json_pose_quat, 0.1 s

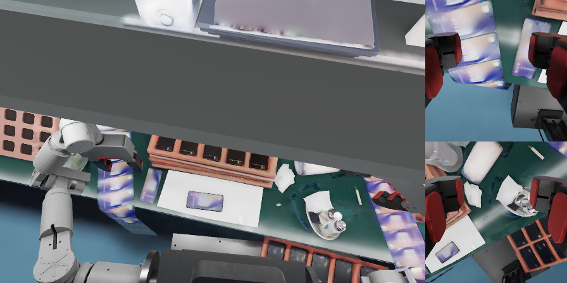R 341 -427 362, 29 0 -96, -65 -74 -19, 106. L 391 436 139, 2 1 -100, 2 -100 -1, 106. Camera 79 54 1171, 41 2 -91, 9 -100 2
{"right": {"position": [0.341, -0.427, 0.362], "rotation": [0.052, -0.922, 0.359, -0.137], "gripper": 0.106}, "left": {"position": [0.391, 0.436, 0.139], "rotation": [0.004, -1.000, -0.009, -0.010], "gripper": 0.106}}

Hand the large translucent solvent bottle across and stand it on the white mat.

{"right": {"position": [0.340, -0.425, 0.357], "rotation": [0.051, -0.917, 0.372, -0.133]}}
